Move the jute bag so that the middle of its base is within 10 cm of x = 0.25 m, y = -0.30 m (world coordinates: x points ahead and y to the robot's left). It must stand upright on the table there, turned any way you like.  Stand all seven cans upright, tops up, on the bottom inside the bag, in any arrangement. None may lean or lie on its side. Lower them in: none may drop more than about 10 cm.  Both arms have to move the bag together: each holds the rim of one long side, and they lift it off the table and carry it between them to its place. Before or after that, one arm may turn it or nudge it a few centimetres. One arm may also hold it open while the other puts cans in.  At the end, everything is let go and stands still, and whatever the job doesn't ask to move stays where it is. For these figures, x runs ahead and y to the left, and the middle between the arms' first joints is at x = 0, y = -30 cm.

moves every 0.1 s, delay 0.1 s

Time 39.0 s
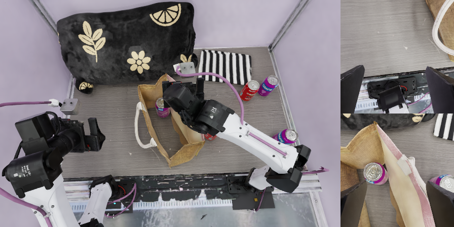C568 R511655337488551585599505511082 L432655295512577563599488495085

R589523471486515502500
R584529470485515503500
R581533470485515503500
R579533470486516504500
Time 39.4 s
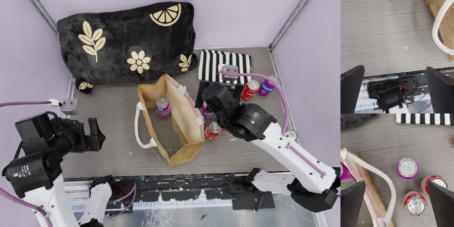C568 R541657333503557582599509491085 L432655295512577563599488495085

R577535471486517503500
R575538471486517503500
R573540471487517503500
R571541470487517502500
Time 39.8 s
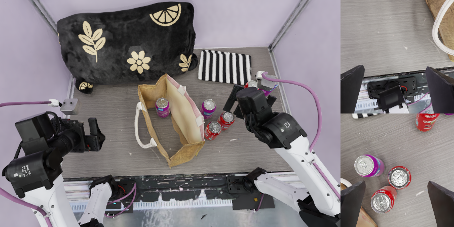C568 R569664327519563575594511467085 L432655295512577563599488495085

R569541470487517501500
R568540471487517501500
R567540473488517501500
R566540475489516501500
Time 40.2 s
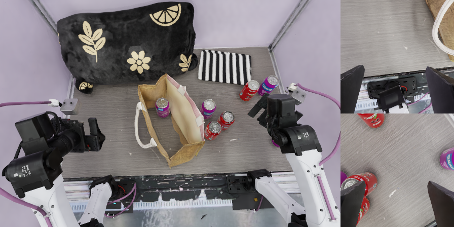C568 R595674319538569561580507441085 L432655295512577563599488495085

R563537479491514501500
R561534482493513501500
R550528487495509501500
R541523492497506501500
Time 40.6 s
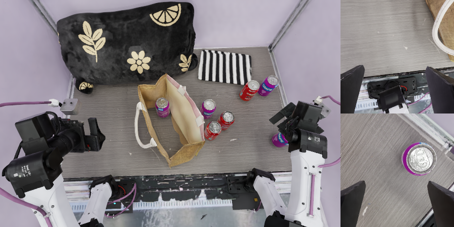C568 R619685310553573543561501421085 L432655295512577563599488495085

R528519498498501502500
R521517501498500502500
R510512503499497502500
R502508505500496502500
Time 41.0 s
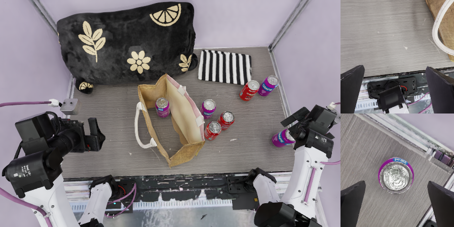C568 R630690308557574535554499416085 L432655295512577563599488495085

R497506505500495502500
R496505504500496502500
R495506503500496503500
R495506502499496503500
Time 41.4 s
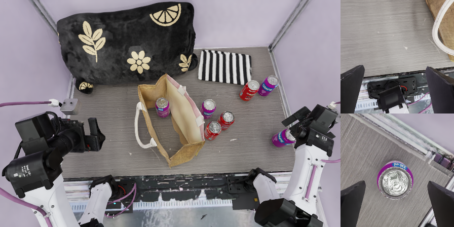C568 R631690309557574536554499416085 L432655295512577563599488495085

R495506501499497503500
R497504501499498502500
R498503500
R499503499
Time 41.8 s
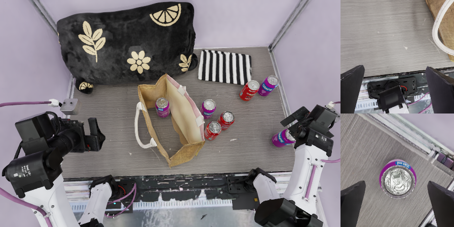C568 R630691309555575538557500418085 L432655295512577563599488495085

R499502499
R500502499
hold
hold
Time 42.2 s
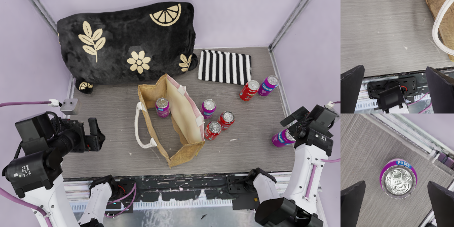C568 R630692309554575537557500418085 L432655295512577563599488495085

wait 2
R500507498
R501515497
R501525497
R502528499
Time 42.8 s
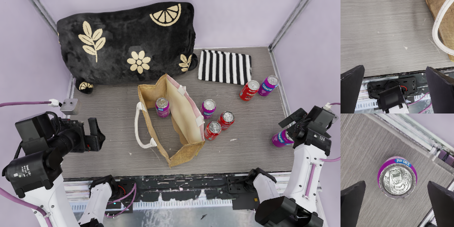C568 R629696308553577535557499418085 L432655295512577563599488495085

R504524504503499498500
R505520507505499497500
R506511509506499496500
R506506509505499496500
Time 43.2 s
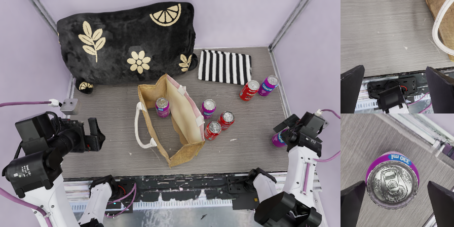C568 R628706306552579533557498418085 L432655295512577563599488495085

R505500509505500497465
R505495509504500497465
R504495507503500498474
R503496505503500498486
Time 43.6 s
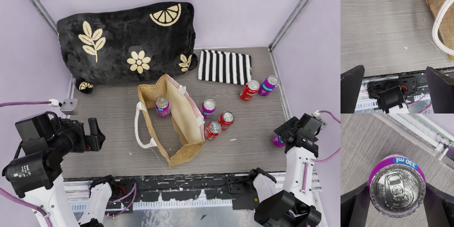C568 R629708307552578535557499418066 L432655295512577563599488495085

R504496505503500498485
R503496505503500498485
R503488505503500498490
R503479505
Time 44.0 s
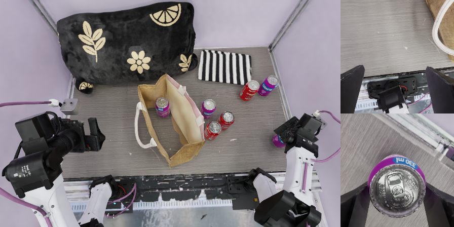C568 R629708307553577535557499418066 L432655295512577563599488495085

R501462505502499498490
R500444506502498498490
R488421510503494497490
R477408513504489497490
R457410513503482498490
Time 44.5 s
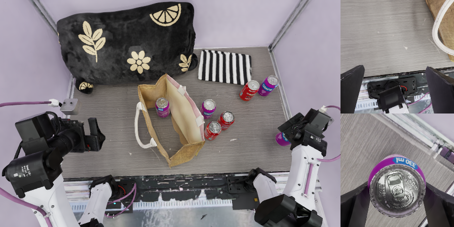C568 R628696308551578536559499420066 L432655295512577563599488495085

R444417507501479499490
R434428502500476500490
R430435499499476501490
R429440498500476501490
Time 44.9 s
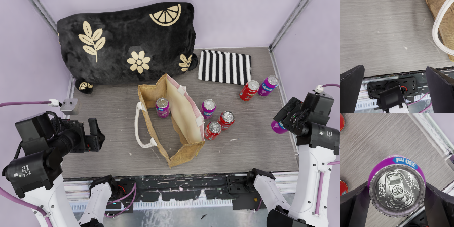C568 R610672314539576552580500440066 L432655295512577563599488495085

R430444499501476501490
R429447499502476502490
R430449500503477502490
R430451501505478502490
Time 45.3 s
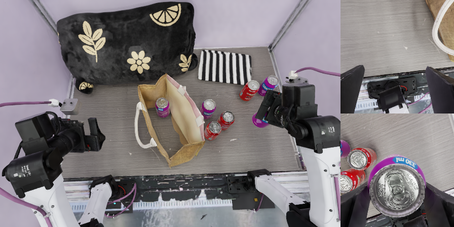C568 R584657316517578561596501471066 L432655295512577563599488495085

R429453502507478503490
R429457503508479504490
R428458504508480504490
R426462506509481505490
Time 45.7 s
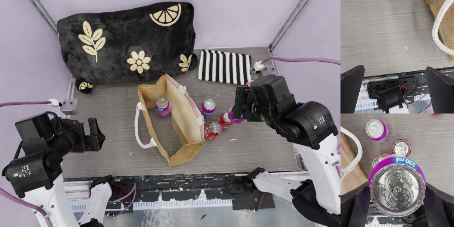C568 R558646317495577564600504503066 L432655295512577563599488495085

R424465508510482506490
R427474508510484507490
R430477509510486507490
R445479510510490508490
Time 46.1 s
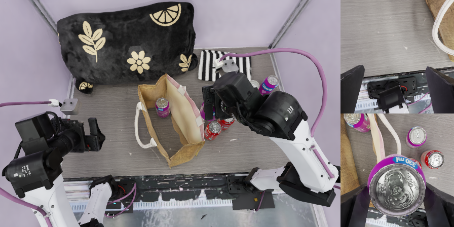C568 R532642317478575562596506527066 L432655295512577563599488495085

R458477510511493509490
R477475508510498509490
R490473505510499508490
R496473504509500508490
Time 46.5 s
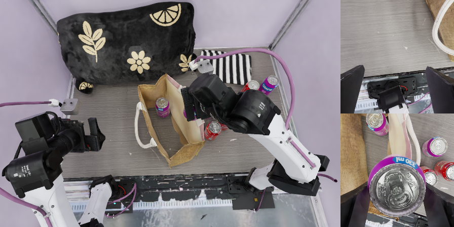C568 R520643318472574561594507535066 L432655295512577563599488495085

R498474504508501507490
R499475504508501507490
R499475504508501507490
R500478503507501506490
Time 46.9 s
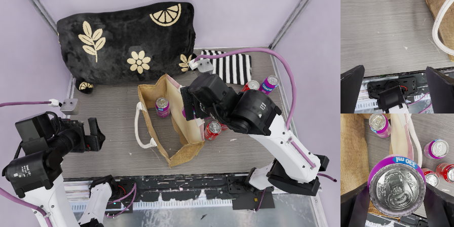C568 R519642318470573562593508535066 L432655295512577563599488495085

R501483502506501504490
R501488501504500503490
R502492500503500502490
R502495499
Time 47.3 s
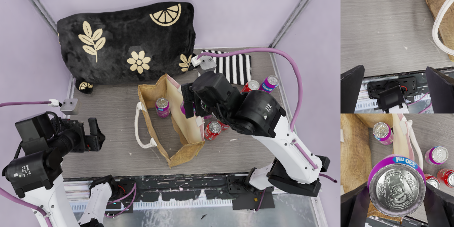C568 R518638319468569565593510535066 L432655295512577563599488495085

R503496499
R502499499
hold
R499504500
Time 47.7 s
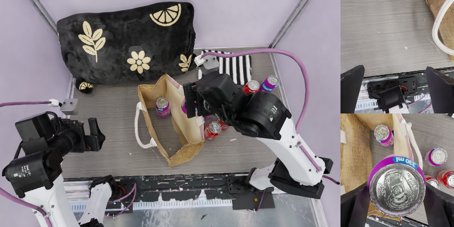C568 R519636319467567567593511535066 L432655295512577563599488495085

R499504501
R499505500
R499505500
R499505500
R499504500
R499504500
R499503500
R499503500
R491506501499499499490
R483509501499497500490
R464520503499494500490
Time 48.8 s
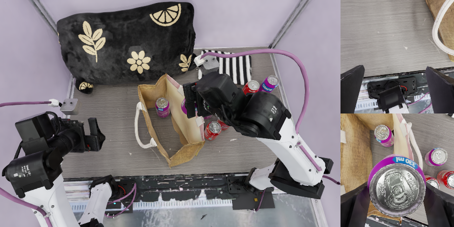C568 R519636319467567566593511536066 L432655295512577563599488495085

R448530507499492500490
R438546510498491500490
R435555512498492500490
R444559512498493501490
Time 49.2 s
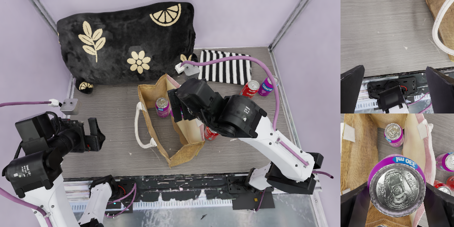C568 R507646319464569563590509542066 L432655295512577563599488495085

R451555512499494503490
R460550512500495505490
R466547512501496506490
R471546512501497506490
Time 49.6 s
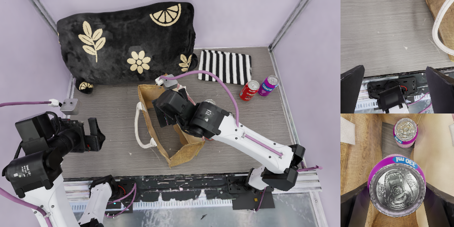C568 R496666321464572560589507545066 L432655295512577563599488495085

R475547512501497506490
R479546511501497505490
R481546512501497505490
R483542512501498505490
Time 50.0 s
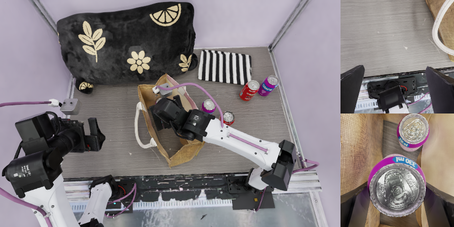C568 R492682323462571559588508546066 L432655295512577563599488495085

R484538512501498505490
R484532513501498505490
R485527515501499504490
R485523516500499504490
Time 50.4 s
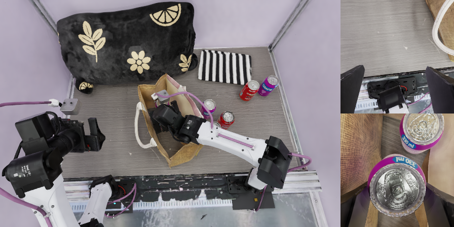C568 R489695324461571559588509547066 L432655295512577563599488495085

R486521517500499503490
R489519514
R492517512
R494511508499499502514
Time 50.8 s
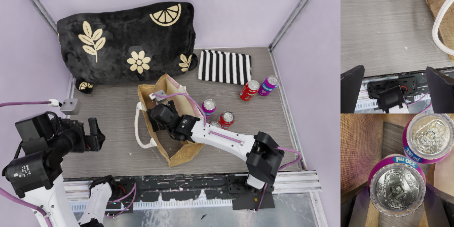C568 R486701328460569560588510547066 L432655295512577563599488495085

R496507506499499502511
R497504505499499502510
R501508502
R504511499496499497500
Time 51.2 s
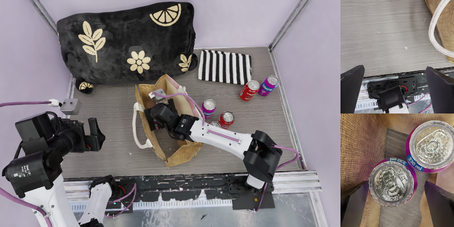C568 R483701330457566562587512547077 L432655295512577563599488495085

R505512499496499497500
R505504499496499497500
R506495501496499497500
R508481502497499496500
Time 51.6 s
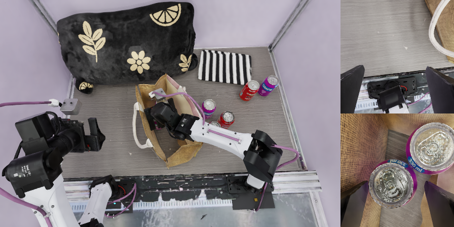C568 R483701330456566561587514548077 L432655295512577563599488495085

R509467504498499496500
R516446504499496495500
R524431503500493494500
R538421499500487492500
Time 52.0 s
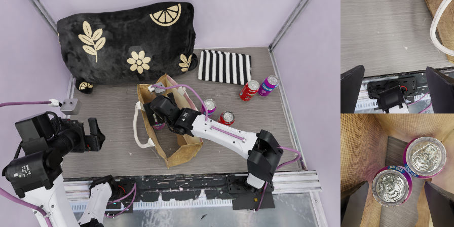C568 R484692334457567560587513548077 L432655295512577563599488495085

R548414495501482492500
R562422493501474490500
R572435491500468489500
R582467491497461487508
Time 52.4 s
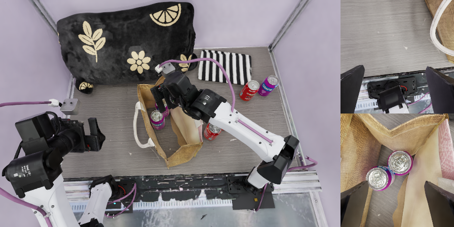C568 R496665339450564558580508559077 L432655295512577563599488495085

R585492490494455486508
R577527488492451486508
R566547485492449487500
R547565481492449490500
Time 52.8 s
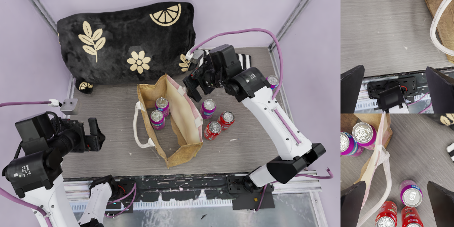C568 R525660347444571543560499580085 L432655295512577563599488495085

R535581479491451491500
R521579479491458493500
R514568481492465496500
R508548483495473499500
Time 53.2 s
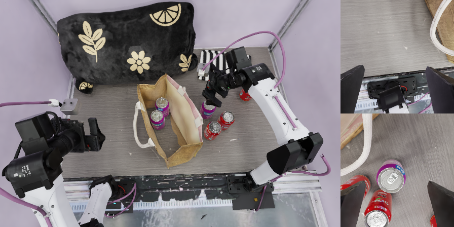C568 R538681346441579517526498596085 L432655295512577563599488495085

R505533484496479501500
R501521484495486502500
R498514484494490502500
R496510484492494503500
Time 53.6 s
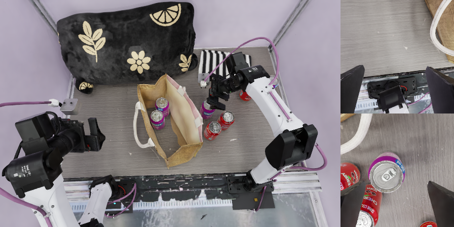C568 R542690346441580509509495599085 L432655295512577563599488495085

R496509484491496503500
R496509483491497503500
R496509483490498502500
R497508483491498502500
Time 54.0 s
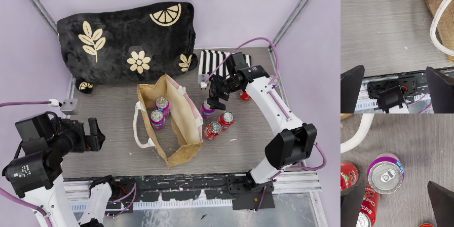C568 R541690346440580507506495600085 L432655295512577563599488495085

R498506486492499501500
R499503490495499501500
R499501495
R500500498
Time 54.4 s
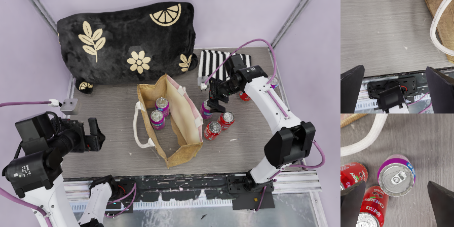C568 R541692343439579501505503600085 L432655295512577563599488495085

hold
hold
hold
R500499502
hold
R500499502
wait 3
R500507503
R500516504
R500527504
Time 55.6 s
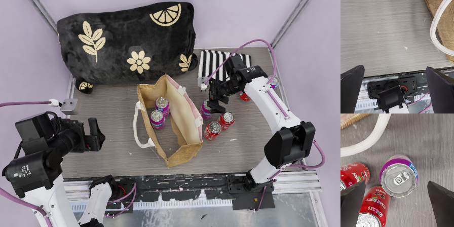C568 R541693342439579500504504600085 L432655295512577563599488495085

R500534505
R500534506
R499532508503500500500
R499524509504500500500
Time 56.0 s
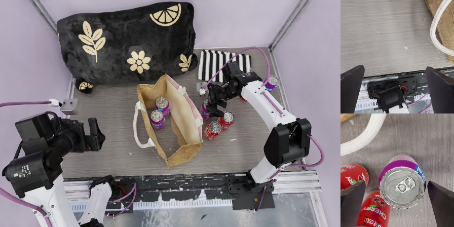C568 R541702341440580498504506600085 L432655295512577563599488495085

R499516509504500500500
R499509509504500500465
R500505507503500500465
R500504505502500500474
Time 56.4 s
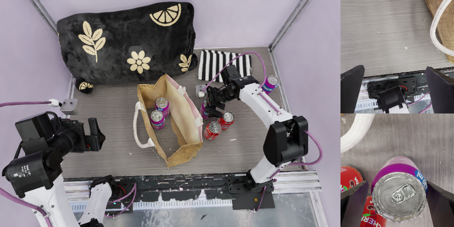C568 R541707342439579500504504600072 L432655295512577563599488495085

R501504503501500499485
R500504503501500499485
R501504503501500499485
R501495503
R501486503
R501468502
R501449501501501499490
R497422499502505500490
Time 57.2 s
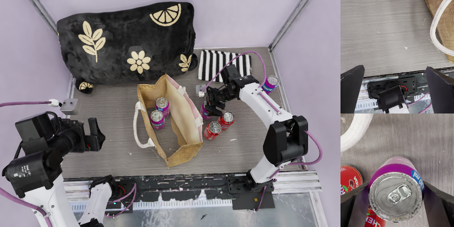C568 R541706342440580499504505600067 L432655295512577563599488495085

R493401497504509501490
R489391489505516500490
R486385479504522500490
R480384468505528501490
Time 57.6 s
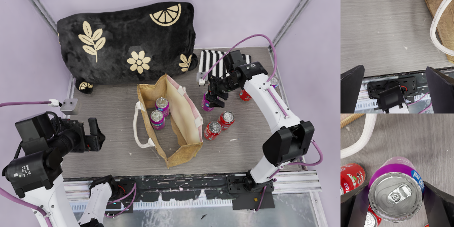C568 R540686345442581506512501599067 L432655295512577563599488495085

R479385464506533502490
R474393461507539504490
R471399459508544506490
R465418459508547509490
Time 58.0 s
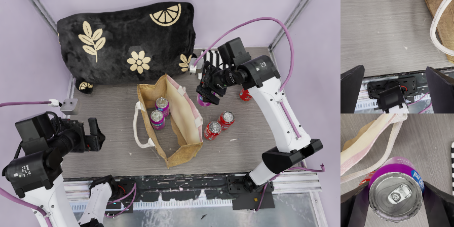C568 R529657337447581524534494594067 L432655295512577563599488495085

R462433461508550512490
R469459474505545512490
R478475487504540511490
R494482502505531509490
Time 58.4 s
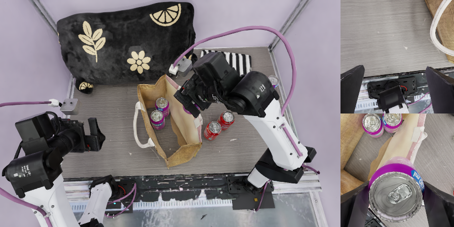C568 R514642322453577543561493579067 L432655295512577563599488495085

R506479510507524507490
R509473510509516508490
R507471508509511508490
R506472507509509508490
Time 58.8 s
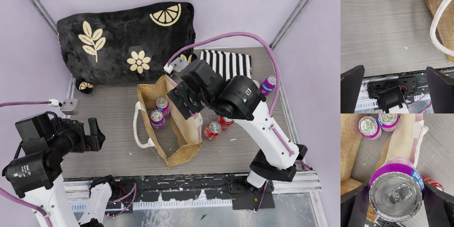C568 R513644322462579549573493568067 L432655295512577563599488495085

R505472506509507508490
R504475505508506507490
R503482504506504505490
R501486502505502504490
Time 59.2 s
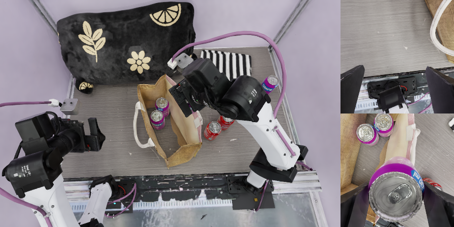C568 R514640323463575554578493563067 L432655295512577563599488495085

R500491501503500503490
R500494500502499502490
R499495499502499502490
R499496499
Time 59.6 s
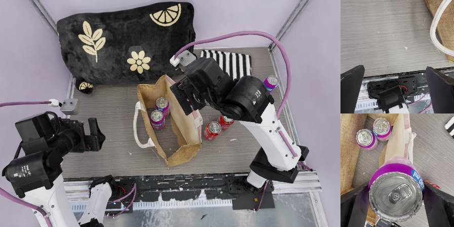C568 R514638324462573557579493561067 L432655295512577563599488495085

hold
R499503500
R498507500
R498507500
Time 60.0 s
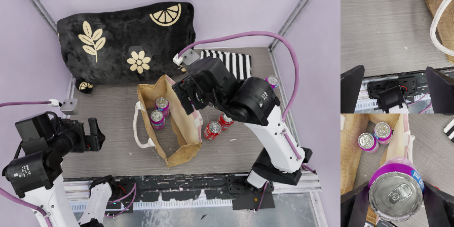C568 R515636324460571558579494561067 L432655295512577563599488495085

R498506500
R499502499
hold
hold
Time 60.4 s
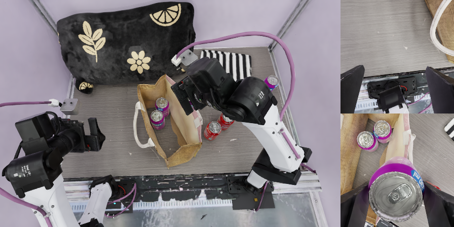C568 R514637324461572558579494561067 L432655295512577563599488495085

hold
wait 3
R493503497500503501490
R487506495500507501490
R474520491500514500490
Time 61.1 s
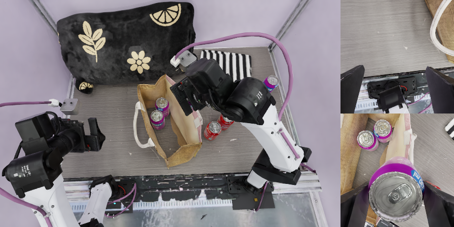C568 R513638323462572558579493561067 L432655295512577563599488495085

R466531490499521500490
R464551496499525497490
R467564503499527496490
R475571512500525495490
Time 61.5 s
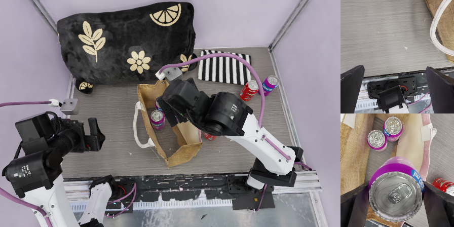C568 R504646316468573560584493553067 L432655295512577563599488495085

R482569516501522495490
R488561518503517498490
R491555519504513499490
R494552519504509500490
